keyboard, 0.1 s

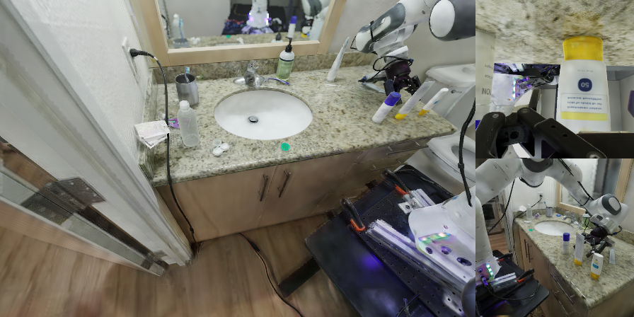R 688 431 642, 23 51 -83, 96 0 27, 87. Camera 495, 2 78 63, 100 -3 0

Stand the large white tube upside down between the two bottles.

> a1 r2
